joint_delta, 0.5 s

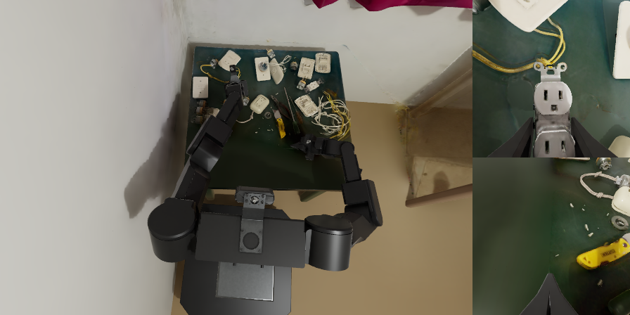R joints -22 38 20 -79 -18 71 13, 409 -195 72, 21 80 -57, 98 -16 14, 0. L joints 54 5 -33 31 39 29 -39, 691 74 62, 62 -3 -79, 16 -97 16, 35. Camera -12 46 1195, 30 1 -96, 7 -100 1

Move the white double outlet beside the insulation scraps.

L395443439775467511390490
